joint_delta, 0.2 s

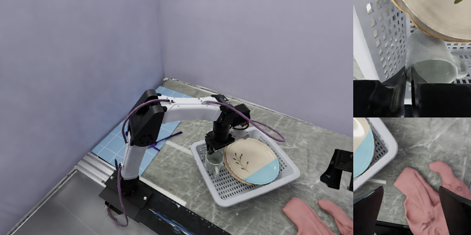R joints -9 64 70 -57 -12 -15, 267 -319 233, 65 11 -76, 18 -98 1, 86. L joints -43 111 95 -65 0 1, 271 57 103, 10 -10 -99, -68 -73 1, 7. Camera -120 6 703, 60 33 -73, 48 -88 -1

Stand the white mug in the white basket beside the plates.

R500500500500500500501 L495525474522498495493
